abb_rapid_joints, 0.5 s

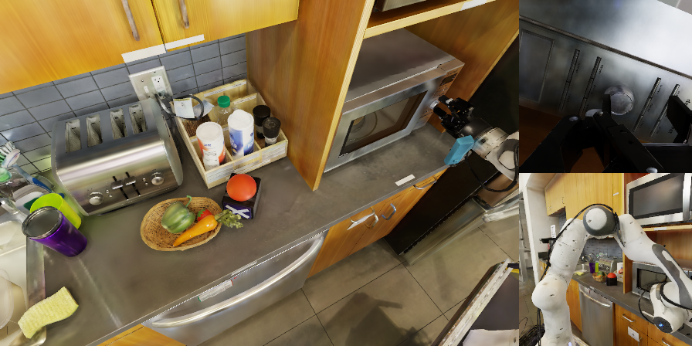R joints -44 24 -11 -127 136 107 -85, 521 -469 154, 98 -22 2, 5 31 95, 56. Camera 337 463 769, 46 -38 -81, -64 -77 0
MoveAbsJ [-44.2,24.5,-11.4,-126.8,135.6,106.7,-85.4], vmax, fine, tool0;
g_MoveTo 56.1;

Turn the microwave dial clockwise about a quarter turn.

MoveAbsJ [-44.6,26.2,-11.6,-126.6,135.1,105.9,-85.7], vmax, fine, tool0;
g_MoveTo 62.4;
